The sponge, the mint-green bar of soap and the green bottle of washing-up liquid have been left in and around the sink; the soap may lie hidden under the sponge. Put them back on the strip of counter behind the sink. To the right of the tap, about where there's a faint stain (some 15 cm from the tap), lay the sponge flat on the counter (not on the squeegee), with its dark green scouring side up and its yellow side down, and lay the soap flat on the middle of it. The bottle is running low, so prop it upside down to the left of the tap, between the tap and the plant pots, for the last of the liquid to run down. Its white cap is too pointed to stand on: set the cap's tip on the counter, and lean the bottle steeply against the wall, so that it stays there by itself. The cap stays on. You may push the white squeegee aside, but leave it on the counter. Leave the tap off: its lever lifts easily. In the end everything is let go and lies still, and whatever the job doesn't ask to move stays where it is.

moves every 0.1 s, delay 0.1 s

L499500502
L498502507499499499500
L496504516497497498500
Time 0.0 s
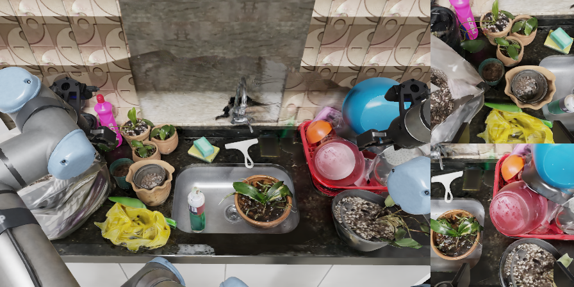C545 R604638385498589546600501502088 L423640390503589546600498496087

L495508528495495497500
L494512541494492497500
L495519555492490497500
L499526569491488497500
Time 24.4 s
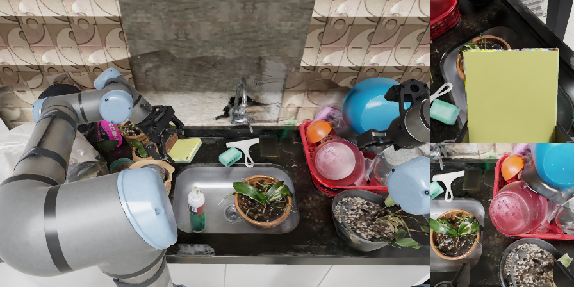C545 R604638385498589546600501502088 L476675414561579491455525414082

L526440428516487468490
L530442432520483467490
L531448441523479467490
L529457453525477470490
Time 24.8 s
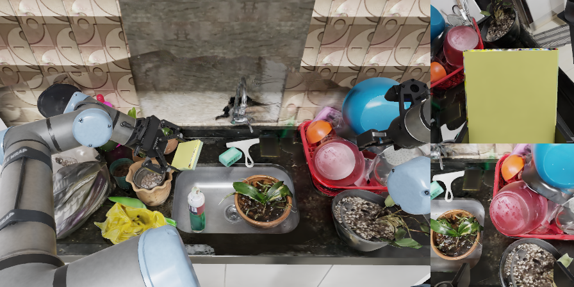C545 R604638385498589546600501502088 L482659395580560507473546415082

L524468466525475474490
L518478478524475478490
L512486487521477483490
L507493494518480487490
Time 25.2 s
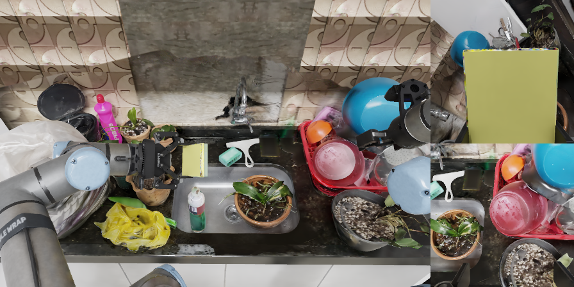C545 R604638385498589546600501502088 L489649385587536534502566425082

L503497498513485492490
L501499500508490495490
L500500501505494497490
L499501501502497499490
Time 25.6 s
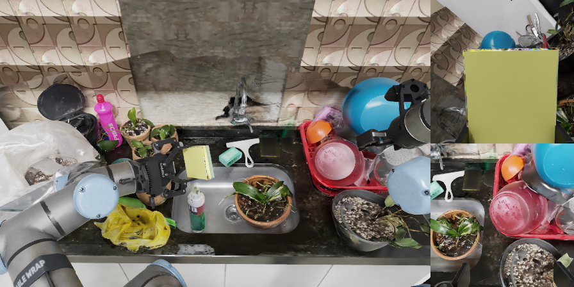C545 R604638385498589546600501502088 L490648384584524549517574435082

hold
hold
hold
hold
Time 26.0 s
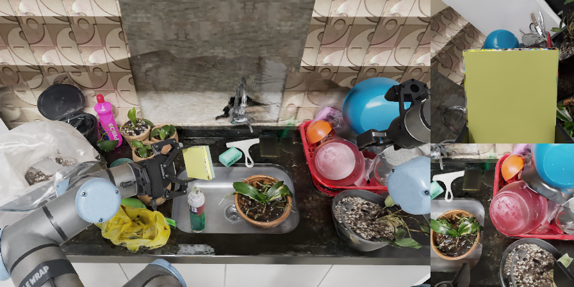C545 R604638385498589546600501502088 L490648384583523551519575436082

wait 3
R498500502500500501500
R490501507501501504500
R479502514501503509500
R465504523502505515500
R449506532502507521500
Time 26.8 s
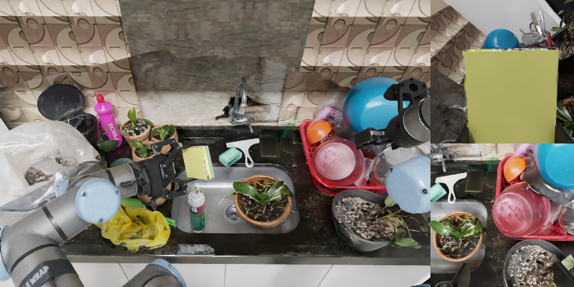C545 R602638386496588547600504501088 L490648385583523551519574436082

R434507538502509527500
R420507543501510533500
R409506544500510538500
R399505543497510542500
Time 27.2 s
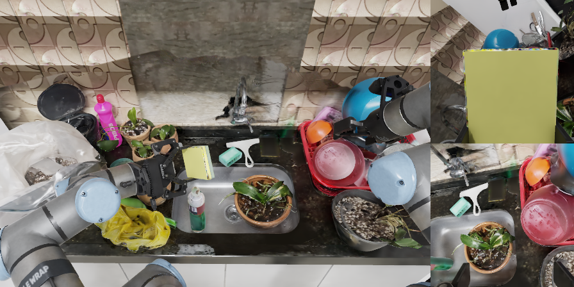C545 R587639395481585549597525494088 L490648385583523551519574436082

R391504539494509545500
R386503532491508548500
R384501523487506549500
R385500513483504549500
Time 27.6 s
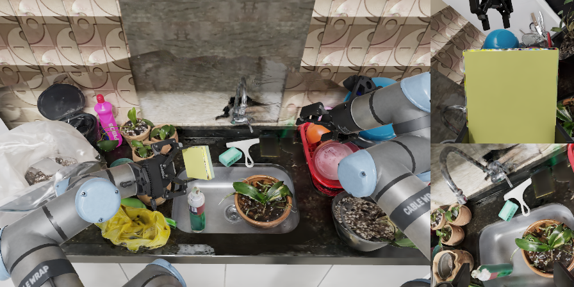C545 R561640404455575548580558485088 L490648385583523551519574436082

R388499501480501548500
R394499490477498546500
R401499478475495544500
R411499469473492540500
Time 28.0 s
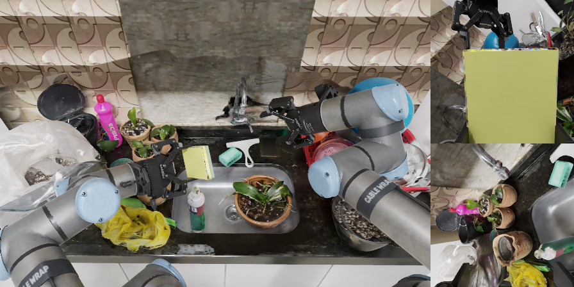C545 R534640405428558539551581472088 L490648385583523551519574436082

R421500460472489536500
R433501454472487532500
R444502451473486527500
R454503450474486523500
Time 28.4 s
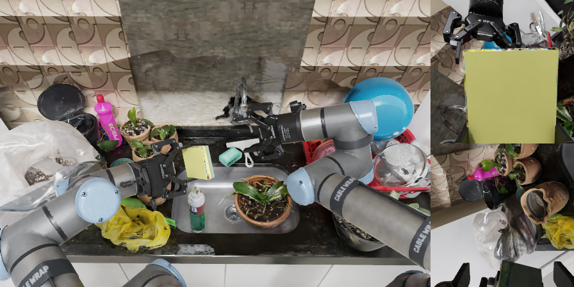C545 R514640397410539521527585455088 L490648385583523551519575436082

R464504452477486519500
R473505456480487515500
R480505463484489511500
R487504473488492507500
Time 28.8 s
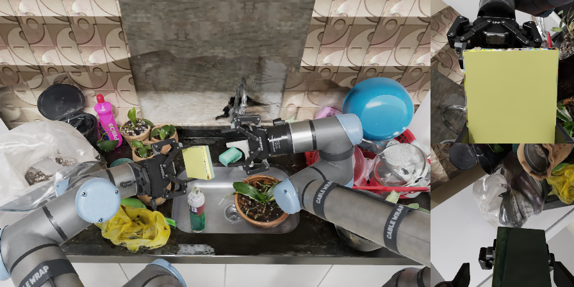C545 R504641385403526504519579441088 L490648385583523551519575436082

R492503482492495504500
R496502490496497502500
R498502495
R499501497
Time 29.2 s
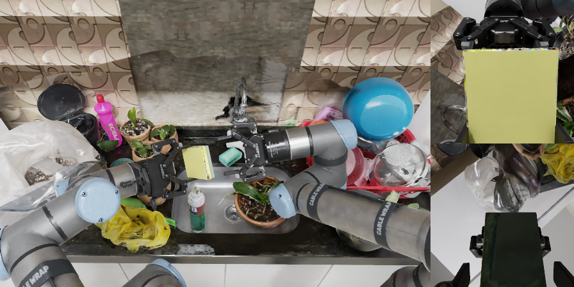C545 R502641380402522497519575436088 L490648385583523551519575436082

hold
hold
hold
hold
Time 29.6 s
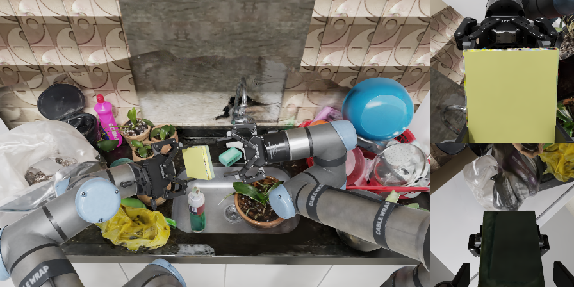C545 R502642379402521496519575436088 L490648385583523551519575436082

hold
R495501500
R491502499
R488502499499500500500
R487503499
R488502499
R488501499
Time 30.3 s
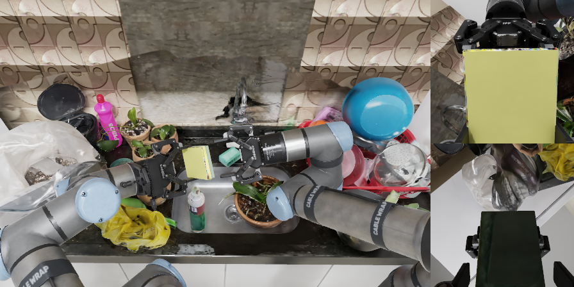C545 R499642379402521496519574436088 L490648385583523551519575436082

R489500499
R489500498
R490499498
R491499498
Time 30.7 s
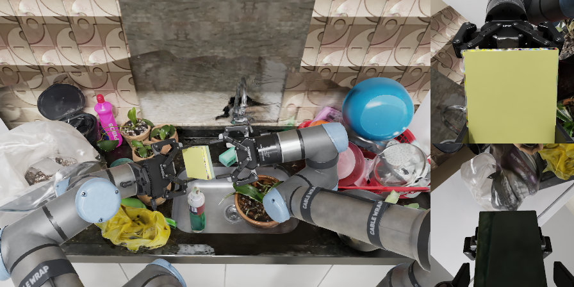C545 R497643378402521496519574435088 L490648385583523551519575436082

R491499499
R492499499
R493499499
R494499499
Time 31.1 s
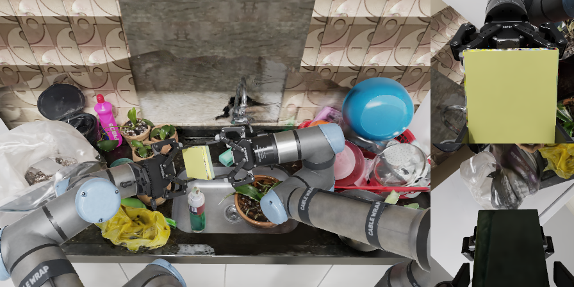C545 R494643378402521496519574435088 L490648385583523551519575436082

R494499499
R495499500
R495499500
R496499500
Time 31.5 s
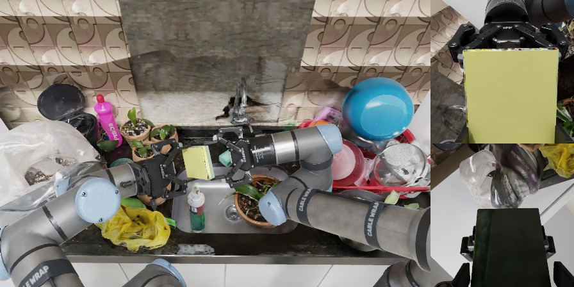C545 R493643377402521496519574435088 L490648385583523551519575436082

R496499500
R496499500
R496499500
R496499500
